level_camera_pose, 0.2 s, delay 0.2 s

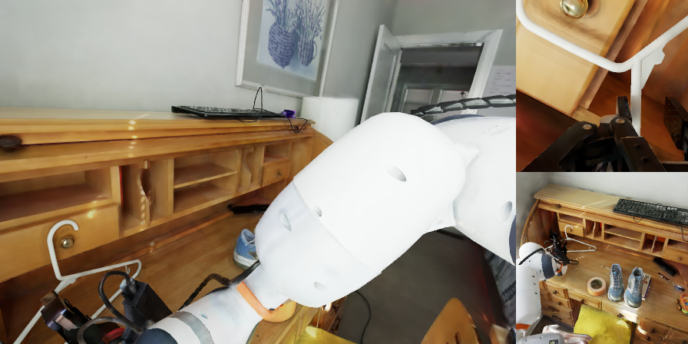R -315 366 357, -85 -9 52, 16 89 43, 32. Camera 473, 2 26 96, 100 -9 0
R421591339415491552516589543032

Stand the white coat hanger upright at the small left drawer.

R432588332415490552515589542032
